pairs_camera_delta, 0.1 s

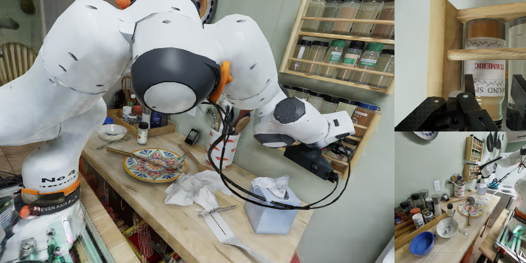R 466 67 683, 74 34 58, -46 -38 80, 38. Camera 503, 18 -91 -37

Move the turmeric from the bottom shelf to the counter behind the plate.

position x=+9 y=-5 z=-1 rotation rx=+0.8 ry=+0.9 rz=+0.9 grip=+1
